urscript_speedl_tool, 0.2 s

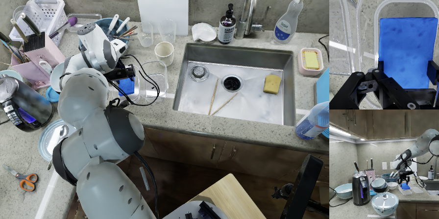R -283 911 599, 15 99 -1, -99 15 -6, 64. Camera 964, -10 89 43, 99 11 0

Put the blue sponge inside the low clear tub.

speedl(in_tool([0.000, 0.001, 0.021, 0.00, -0.01, 0.00]), a=5)
rq_move(188)
